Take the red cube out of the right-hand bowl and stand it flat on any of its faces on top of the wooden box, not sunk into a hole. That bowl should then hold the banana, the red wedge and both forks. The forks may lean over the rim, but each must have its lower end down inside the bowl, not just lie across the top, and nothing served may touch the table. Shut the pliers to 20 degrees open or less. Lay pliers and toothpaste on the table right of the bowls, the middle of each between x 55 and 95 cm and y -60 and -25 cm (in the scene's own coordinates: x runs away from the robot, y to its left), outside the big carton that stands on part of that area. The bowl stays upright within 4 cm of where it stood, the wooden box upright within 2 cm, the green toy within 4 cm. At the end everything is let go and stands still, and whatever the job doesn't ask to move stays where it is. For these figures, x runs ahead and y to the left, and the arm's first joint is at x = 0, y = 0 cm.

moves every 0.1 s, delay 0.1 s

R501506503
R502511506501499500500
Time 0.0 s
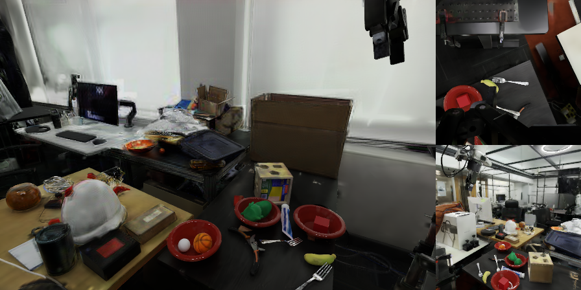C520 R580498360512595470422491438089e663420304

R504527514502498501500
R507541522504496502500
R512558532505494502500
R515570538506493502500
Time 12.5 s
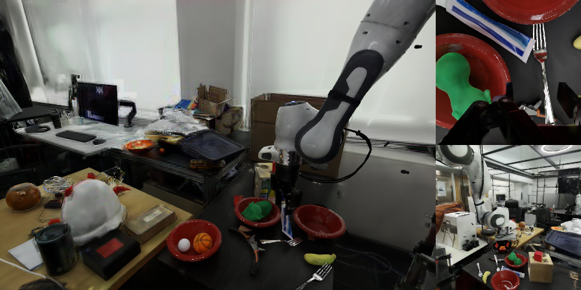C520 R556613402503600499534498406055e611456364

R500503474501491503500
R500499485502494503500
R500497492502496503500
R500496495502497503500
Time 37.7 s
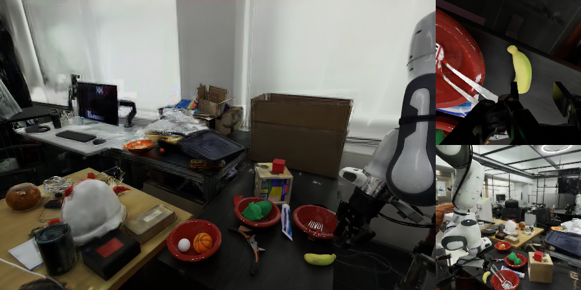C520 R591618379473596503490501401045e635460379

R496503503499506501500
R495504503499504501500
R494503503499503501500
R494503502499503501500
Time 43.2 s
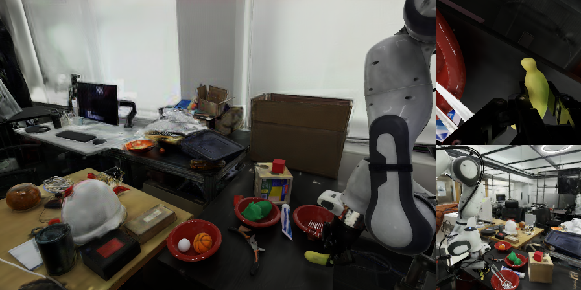C520 R583632377486599508509510401026e608468369

R515423525495450497490
R525442543496448496490
R532460556497447496490
R534477565498446497490
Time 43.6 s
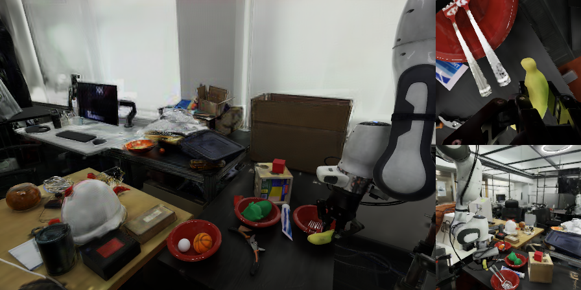C520 R587615386488599497556504417026e626452369

R530488571498446498490
R524496571498445498490
R519501570498445498490e550522526
R511519557498456499490e532535530
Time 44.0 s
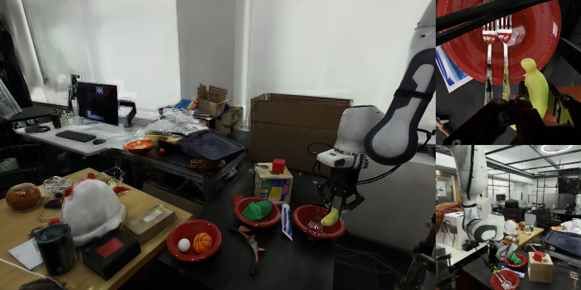C520 R598613406495599491591500458026e643452376

R506536547498467500490
R500549530498480501490
R496555517498488501490
R494550511498493501490
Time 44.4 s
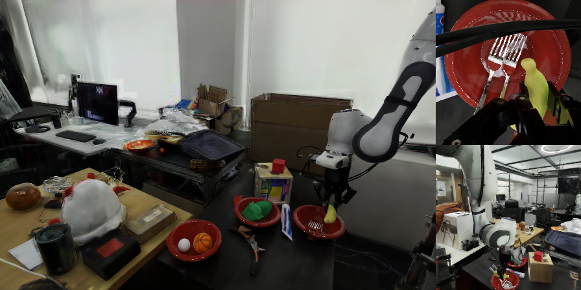C520 R601623414498599488598499481026e648461383

R493543511500495501490
R492530514501496501490
R493521515502497501490
R493511515502498501490
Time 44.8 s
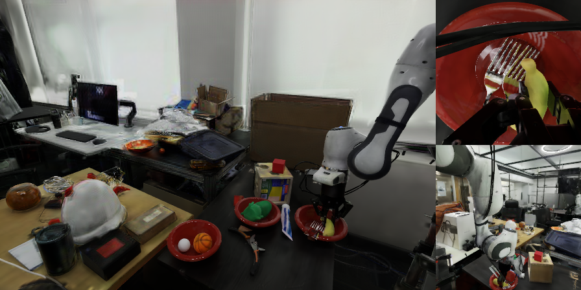C520 R601635414499599486599498483026e646472388

R494504514502498501490
R495499513502498502514
R495497513502498502514
R495497512502498502514
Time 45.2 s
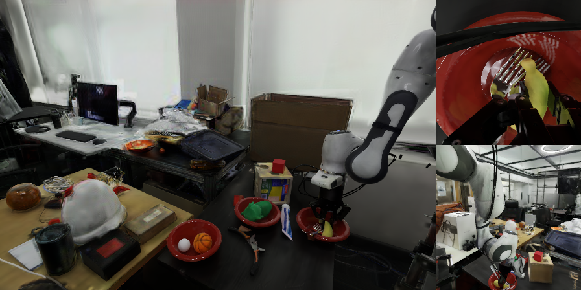C520 R601637414499599486599498483032e645474388

R496497512502498501507
R496497509
R497498506
R498499502
